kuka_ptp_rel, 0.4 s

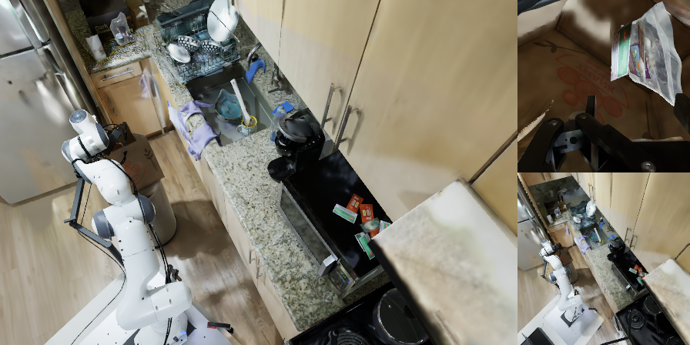R joints 62 60 14 -46 -19 113 -34, 325 770 87, 14 12 -98, -93 -32 -17, 75. Camera -18 -451 1654, 40 33 -85, 66 -75 2

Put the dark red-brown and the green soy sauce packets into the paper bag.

PTP_REL {A1 2.29, A2 -8.92, A3 -2.54, A4 -10.21, A5 -6.64, A6 4.18, A7 3.44}
GRIP(74.1)
